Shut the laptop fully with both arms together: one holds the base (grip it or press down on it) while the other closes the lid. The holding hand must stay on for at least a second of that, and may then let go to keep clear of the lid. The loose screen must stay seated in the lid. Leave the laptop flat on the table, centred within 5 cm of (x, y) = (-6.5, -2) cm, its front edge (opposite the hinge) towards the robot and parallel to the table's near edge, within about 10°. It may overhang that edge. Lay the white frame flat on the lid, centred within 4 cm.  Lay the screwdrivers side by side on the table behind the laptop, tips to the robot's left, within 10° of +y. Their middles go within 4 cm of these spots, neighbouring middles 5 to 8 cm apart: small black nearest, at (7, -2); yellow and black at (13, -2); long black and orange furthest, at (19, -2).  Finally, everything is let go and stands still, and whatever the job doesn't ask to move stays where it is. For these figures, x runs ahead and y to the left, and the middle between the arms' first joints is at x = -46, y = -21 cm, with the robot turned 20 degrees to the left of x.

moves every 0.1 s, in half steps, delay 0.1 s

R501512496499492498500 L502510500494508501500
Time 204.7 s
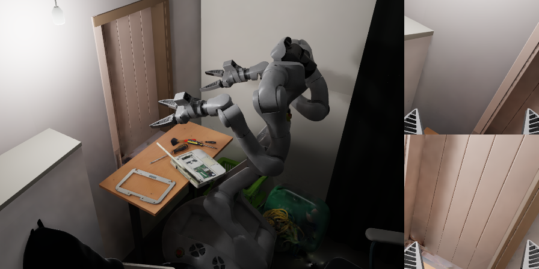C534 R495720714412533534523469592119e624715624 L442708609413534536522462590119e564732545

R504524493497484493500 L501520502490516500500
R500526490497480493500e513540567 L501526504487518501500e480474417
R498516491499486496500e522532563 L500518502489514502500e483470414
R500520492501484494500 L502522499488514499500
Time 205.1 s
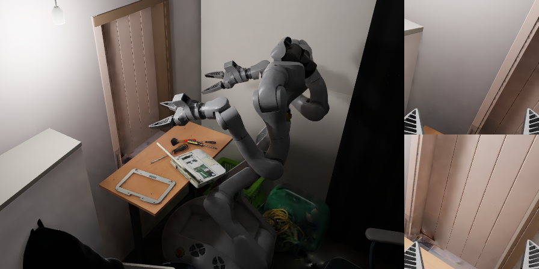C534 R496724713410537525514470594119e625720631 L442711610417535542531467589119e562730537

R502526492500482492500 L502524500488516499500
R499528487498480491500 L501526502485518501500e481456422
R498520489497484495500 L502522500490514500500e486450419
R500520492499486494492e504518552 L503522497488514499500
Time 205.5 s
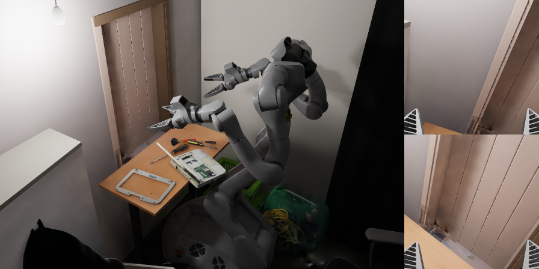C534 R496729711410542514501470595119e626724641 L442715610421539548541474588119e559724524

R500524490500484492492e508518563 L504524499486516499500
R502530490499482487495 L504524499486518499500e474446436
R502524492498484491500 L502518500490514500500e478440435
R501520494498486489484 L505520497488514497486
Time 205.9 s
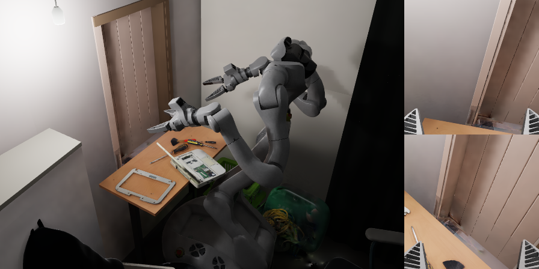C534 R497735710412548504489471595110e626728652 L443719610427543553550481584119e555715513

R502524492499486487484e512508579 L505520495486516497486
R503526495501484486492e517502592 L505518495484518496494e464434451
R504524499503488488500 L505512497488514497500e470430452
R505524495501490486479 L506514493486514497486
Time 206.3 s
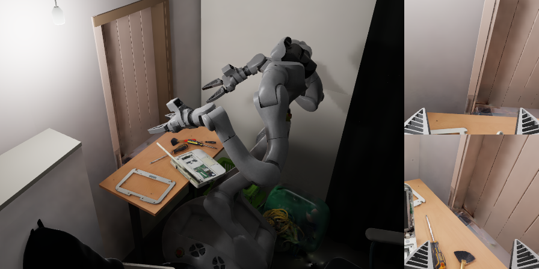C534 R498739709416555496477473594092e628729666 L444722610434549557558487580104e550705504

R506526491500488484479e506490588 L508516494485516494486
R505528495500486482489e507484602 L506516491483518494493e463424467
R503520503503492486500 L504508493489512495500e476428470
R504518501503492486478 L508510494489512495483
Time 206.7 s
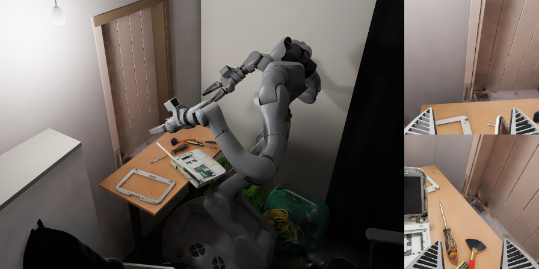C534 R499745707423563489468476591070e628727681 L445724608441556558566492574089e544693498

R506526491500488484477 L510512492487514493483
R505530495500486482488e495468593 L509512488483516492492e464424486
R503518497501490488500e503468577 L504504491489512495500e476430486
R504518507505492487478 L508510494489512495483
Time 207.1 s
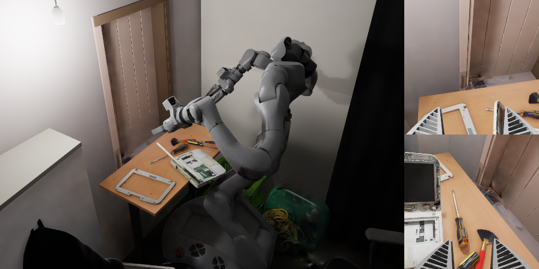C534 R500749705431571483458480589046e626724694 L447725607449563559573495569072e539681495

R504522499504492484477 L508512492487514495482
R505524495502490484488 L505508489485514494491e471440499
R505518497501490488500e488466561 L502504490486512497500e475440500
R505518497501492488478e490462559 L506510493489512495483
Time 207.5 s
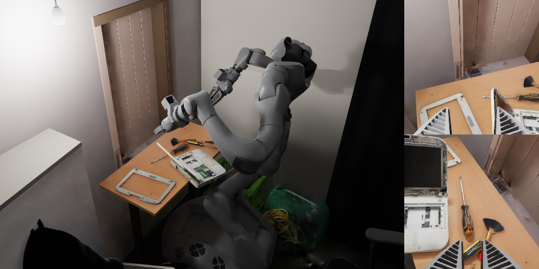C534 R501754704440577480451483585021e624719705 L448727606457570557579497562053e534671494

R505518505503494488478 L506510493491510496483
R504516501501492488493 L502506490491508496492
R502512499500494490500 L502504492491508496500
R502510500502494492500 L501506494490508498500
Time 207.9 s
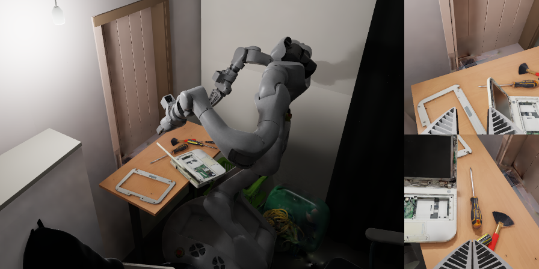C534 R502757704447582478445487583000e621714713 L450728605463574556583498556035e530664495

R502510499500494492500e490470535 L501506494492508498500
R503508497499496494500e494470534 L503504495494506499500
R499502506 L503504495493506496483
L504506493491508496482e486464509
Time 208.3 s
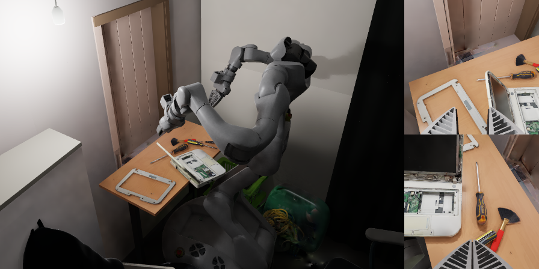C534 R502759704451584477442489581000e619710718 L450729604468578554585499552031e528660496

L502506492490508498491
L506508493493508496500
Re504488509 L503506495493508496500
Re504486511 L504506493493508496500
